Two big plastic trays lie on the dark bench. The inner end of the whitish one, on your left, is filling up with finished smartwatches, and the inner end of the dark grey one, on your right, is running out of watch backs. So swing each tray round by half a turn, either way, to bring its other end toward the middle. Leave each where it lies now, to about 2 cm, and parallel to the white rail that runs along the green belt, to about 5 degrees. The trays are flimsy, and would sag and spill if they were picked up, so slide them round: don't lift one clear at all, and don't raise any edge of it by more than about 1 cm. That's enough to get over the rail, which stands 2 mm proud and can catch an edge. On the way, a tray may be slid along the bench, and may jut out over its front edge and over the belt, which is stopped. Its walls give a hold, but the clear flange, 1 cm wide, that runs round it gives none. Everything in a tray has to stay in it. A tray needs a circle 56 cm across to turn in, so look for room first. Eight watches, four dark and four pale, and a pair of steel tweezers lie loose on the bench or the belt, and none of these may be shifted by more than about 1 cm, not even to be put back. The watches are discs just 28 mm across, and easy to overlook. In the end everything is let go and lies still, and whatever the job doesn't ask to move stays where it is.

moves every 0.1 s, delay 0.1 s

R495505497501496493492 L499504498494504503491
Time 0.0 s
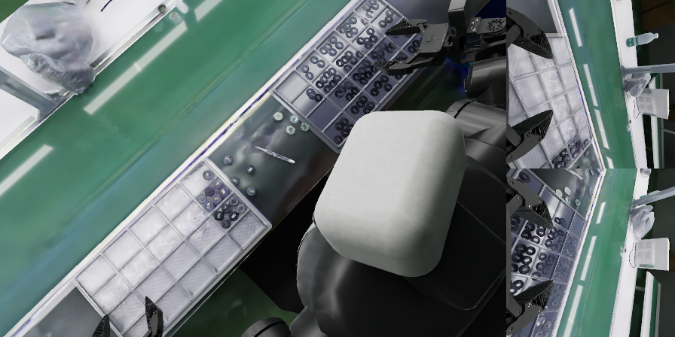C580 R574691367427560531539499592092e629668266 L419691207469559575592498540093e520670154

R490510494503493485492 L498508497489507505491
R482513490504488479493 L498513496484511507492
R479517487504485476500e535472532 L497516494481514508500e487475468
R475519484504480474500e536466549 L497519493479518508500e480469464
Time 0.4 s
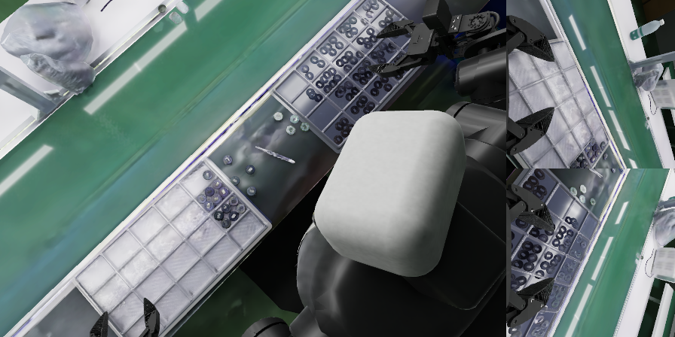C580 R570696365439575527527487595085e635664272 L417694206471568567595512528084e517666149

R474522481502478473500 L498522492476520507500
R471523481501475474500 L498523492475523506500
R470524480501473474500 L498523493475525505500
R471524482500472477500 L497523491476526504500
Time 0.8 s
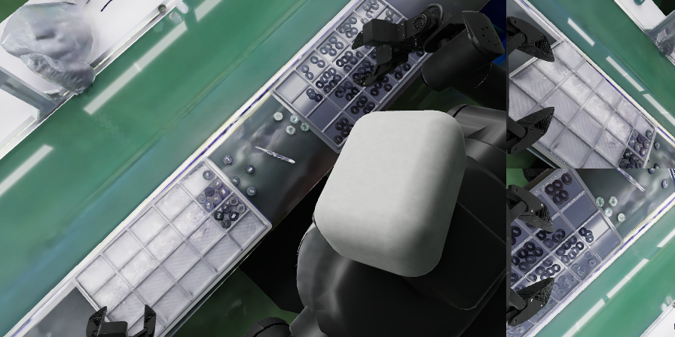C580 R560704359465593515490480598085e644649300 L415702203479585548596527492083e506654136

R472524483499471479500 L497523491476527502500
R475523487498474482500 L496522490477527500500
R478518490499477487500 L497521492479527499500
R485511495500484492500 L498513494488515499500
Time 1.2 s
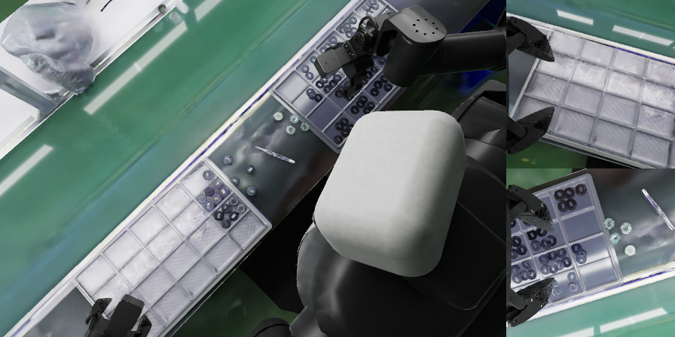C580 R549714352488599504450490586085e633637330 L413711199490597523583521448083e488642131

R485511495500485493500 L499512494490513497500
R481514493499482493500 L498515493487518497500
R481515491498483496500 L496513493487518497500
R484512494499487498500 L498512494489515496500
